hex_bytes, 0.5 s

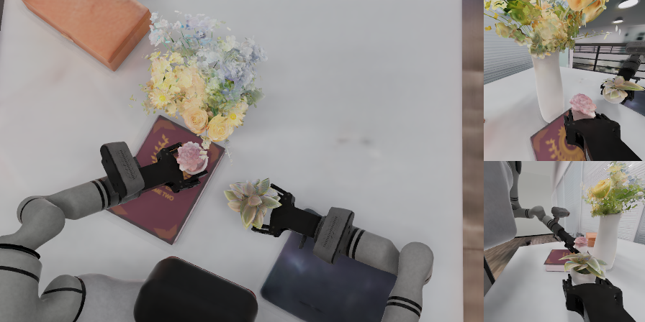R 34 1260 138, -86 35 37, 40 0 92, 60. L -95 1252 223, 77 51 38, 44 0 -90, 52. Camera 1344, 0 98 18, 100 0 0

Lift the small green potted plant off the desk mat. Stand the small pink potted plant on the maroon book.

9416719E6AA380270541E6AC7A189184F8047D5D50
